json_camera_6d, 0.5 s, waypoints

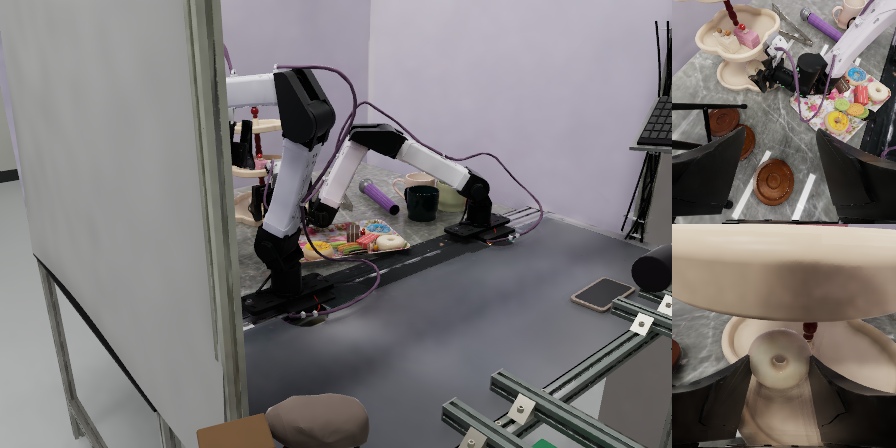R -212 -59 1628, -61 -34 72, 80 -25 55, 66. L -228 -145 1300, 37 0 93, 92 15 -37, 85. Camera 583, 0 -93 -36
{"right": {"position": [-0.212, -0.059, 1.628], "rotation": [0.008, -0.907, -0.422, 0.795, -0.250, 0.552], "gripper": 0.066}, "left": {"position": [-0.228, -0.145, 1.300], "rotation": [0.137, -0.989, -0.050, 0.920, 0.146, -0.365], "gripper": 0.085}}

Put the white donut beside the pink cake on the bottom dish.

{"right": {"position": [-0.219, -0.061, 1.627], "rotation": [0.044, -0.909, -0.414, 0.782, -0.226, 0.581], "gripper": 0.083}, "left": {"position": [-0.228, -0.145, 1.300], "rotation": [0.134, -0.990, -0.050, 0.920, 0.143, -0.365], "gripper": 0.086}}
